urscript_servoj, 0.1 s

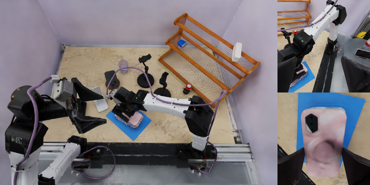R joints 63 106 81 -38 2 3, 192 68 86, 22 38 -90, 86 -51 -1, 75. L joints -13 40 82 -49 64 -5, 65 130 448, 22 -97 -7, -96 -23 18, 89. Camera -152 11 957, 48 -1 -88, 0 -100 1
servoj([1.0986, 1.8587, 1.4133, -0.6653, 0.0392, 0.0555]) # right
rq_move(41) # right
servoj([-0.2228, 0.6916, 1.4386, -0.8506, 1.1209, -0.0858]) # left
rq_move(0) # left

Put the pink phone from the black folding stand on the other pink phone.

servoj([1.0956, 1.8645, 1.3747, -0.6363, 0.0333, 0.0509]) # right
rq_move(75) # right
rq_move(1) # left
